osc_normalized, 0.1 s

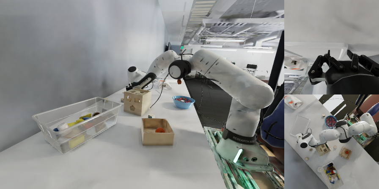R 725 -507 17, 17 -63 -75, 93 36 -10, 74. Camera 328 621 358, 25 -93 -29, -96 -28 6

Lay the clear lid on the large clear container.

[-0.071, 0.029, 0.001, 0.000, 0.000, 0.027, -0.69]
